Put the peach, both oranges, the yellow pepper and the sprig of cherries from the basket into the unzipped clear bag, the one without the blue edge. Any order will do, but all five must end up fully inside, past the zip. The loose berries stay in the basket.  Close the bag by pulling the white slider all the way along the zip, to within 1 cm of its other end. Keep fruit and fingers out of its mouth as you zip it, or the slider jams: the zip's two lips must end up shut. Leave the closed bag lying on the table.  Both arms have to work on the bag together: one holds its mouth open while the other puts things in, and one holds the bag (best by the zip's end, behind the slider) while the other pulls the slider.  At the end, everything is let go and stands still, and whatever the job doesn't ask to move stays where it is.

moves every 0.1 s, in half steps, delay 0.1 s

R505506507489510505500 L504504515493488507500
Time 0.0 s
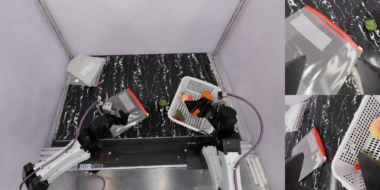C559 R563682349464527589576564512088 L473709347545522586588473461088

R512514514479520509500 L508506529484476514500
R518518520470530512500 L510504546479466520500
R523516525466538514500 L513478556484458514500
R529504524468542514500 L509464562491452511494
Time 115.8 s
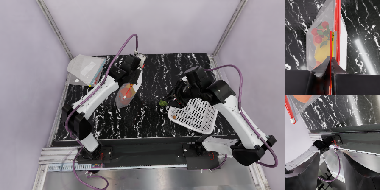C559 R527671340442576530565565461036 L490685385528569567588508454001

R506510503 L495498495
R504510502 L497498496
R504506500
hold
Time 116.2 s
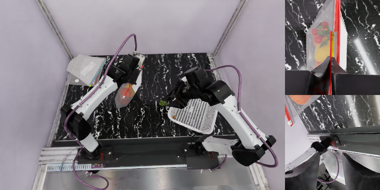C559 R528672341444577531566564462036 L490685385529569566588508453001

hold
hold
hold
hold
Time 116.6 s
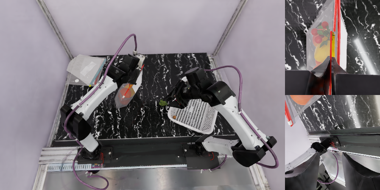C559 R528672341443576532566565463036 L490685384530569566588508453001

hold
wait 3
L500502498498500500535
L498500498498500500535
L500500500498500500528
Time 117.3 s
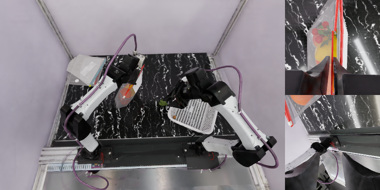C559 R528672341443576532566565462036 L489685384529570565588508453035

hold
L502496502
L503496504
L503496504
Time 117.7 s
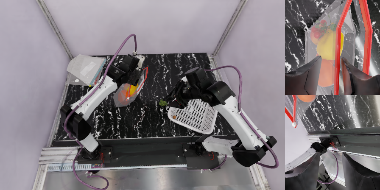C559 R528672341443576532566565462036 L489685384529570565588507453035

L504468502
L504442502
L503430476512502498500
L502446452518502498500
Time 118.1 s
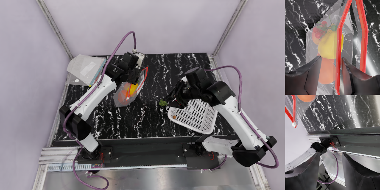C559 R528672341443576532566565462036 L489676383531566568588507453035

L497484443512502503500
R477500509499500496500 L498488431520502502500
R456500517495500491500 L498488433526500499500
R438498527495500489500 L495500427530498502500
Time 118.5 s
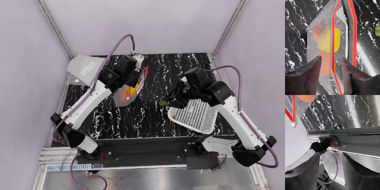C559 R524673341445578529569562463036 L488675370533562571585512449035

R433488534497504490500 L499490425534498498500
R440490533498508488500 L500482432539496495500
R442482529499508490500 L498484435539494493500
R440486525496508487500 L494492437539494493500
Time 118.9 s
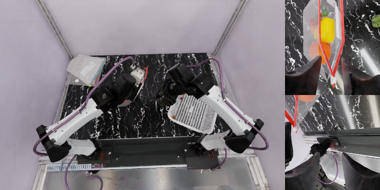C559 R514673345448581526573558463036 L488674357538552576582519446035

R439492521494508485500 L490498436541492493500
R448496514494508485500 L488500448537490494500
R445498503494508485500 L485506456541492493500
R444498495494508485500 L482508466545494493500
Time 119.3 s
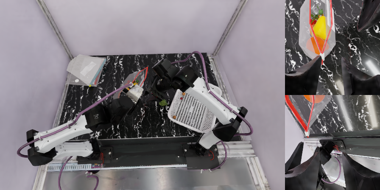C559 R503674348453585524576553462036 L488675345543538582580526446035

R460494495496508487500 L482510480537492494500
R465500492496508487500 L484502482537494496500
R475502491496510487500 L487498488535494494500
R473496491497510490500 L486510484532496498500
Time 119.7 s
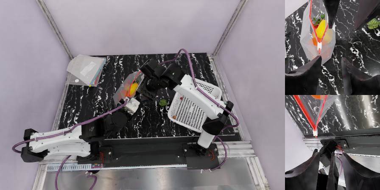C559 R493673347457587523578549460036 L485679340546521586579534449035

R477498491497508490500 L490508487526498499500
R495502495497508492500 L489500491525496497500
R508502499499508492500 L491504491522494499500
R516500500499506494500 L494510487520496500500
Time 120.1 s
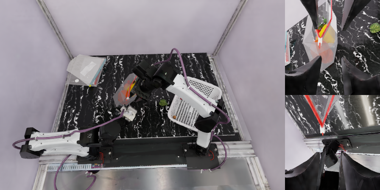C559 R489674346458588522578547459036 L484680338548512587579538451035

R514498500501506494500 L493510489518496500500
R512498499500504496500 L491508491516496500500
R512496501500504496500 L491510491516496500500
R510496501 L491510489516498502500
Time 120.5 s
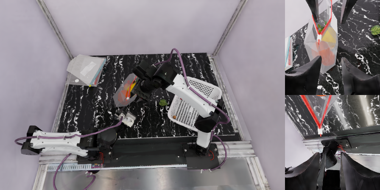C559 R490674346460589522578546458036 L483681336550504587578541453035

R506494501 L495508491512496501500
R504496500 L497506496508496503500
L498504500504494502500
L500508500501496504500
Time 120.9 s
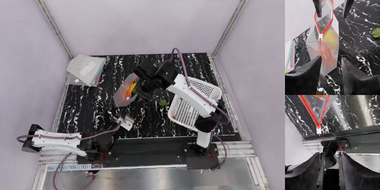C559 R491673346461589523578545457036 L482680335550500587579542455035

L502512498501496504500
L502512498
L500512498
L502512498
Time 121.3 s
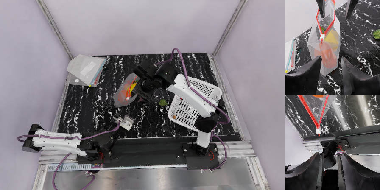C559 R491673346461589523578545457036 L482680335548499587579542456035

L502508500
hold
hold
hold
